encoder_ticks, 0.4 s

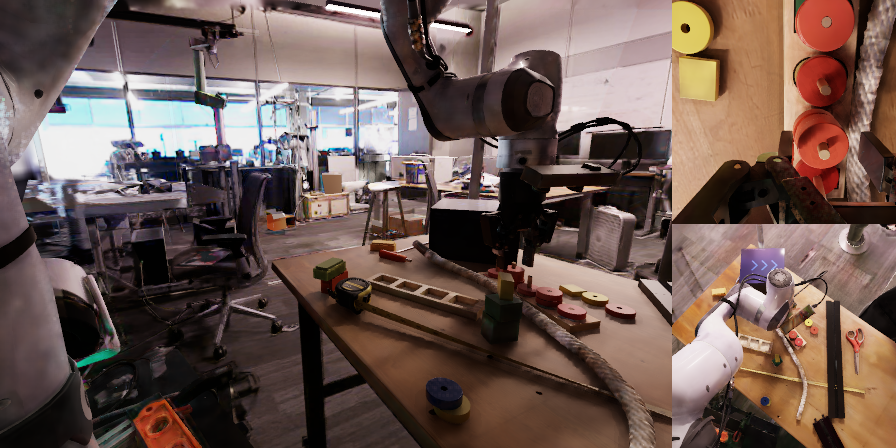R joints -5 36 -1 -93 0 129 -68, 685 -71 56, -1 0 -100, -88 48 1, 44. Camera 69 -308 265, 62 75 -22, 77 -64 -3
1989,2456,2037,986,2051,3518,1273,44

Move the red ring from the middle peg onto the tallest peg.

1960,2435,2034,949,2054,3549,1241,65
